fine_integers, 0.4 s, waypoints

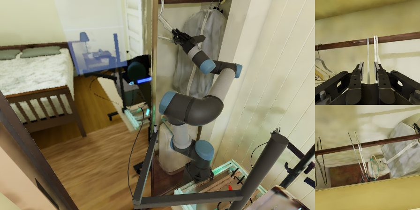R 396 31 895, 82 28 50, 33 -94 0, 22. Camera -454 484 1039, 77 -30 -56, -37 -93 0
39647,3099,89457,-14139,-2348,-24623,2219

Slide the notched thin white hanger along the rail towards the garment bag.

39836,3278,89359,-14269,-2436,-24582,2214
